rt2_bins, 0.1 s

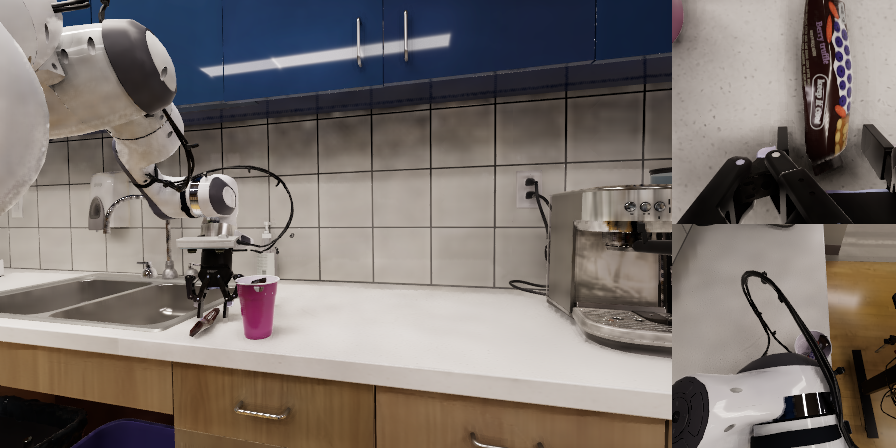R 660 190 204, -27 -6 -96, -23 97 0, 56. Camera -44 -259 444, 98 20 -3, 20 -98 -1

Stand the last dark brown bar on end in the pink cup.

0 128 128 128 128 128 128 102
